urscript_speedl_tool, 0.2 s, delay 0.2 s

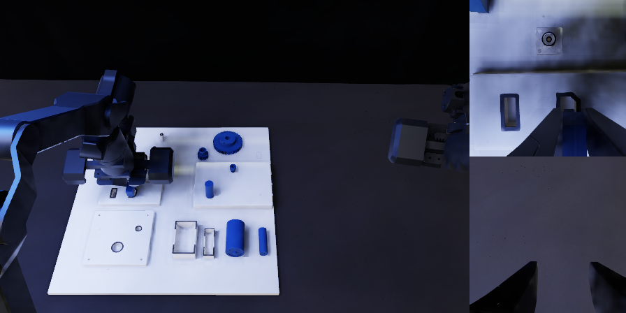R 314 493 441, 13 71 69, 98 0 -18, 27. L -201 656 502, 1 97 25, 100 -1 0, 9. Camera 705, 0 76 65, 100 0 0

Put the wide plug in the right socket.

speedl(in_tool([0.000, 0.000, 0.000, 0.00, 0.00, 0.00]), a=5) # right
rq_move(171) # right
speedl(in_tool([-0.004, 0.002, 0.010, 0.01, 0.00, -0.01]), a=5) # left
rq_move(248) # left
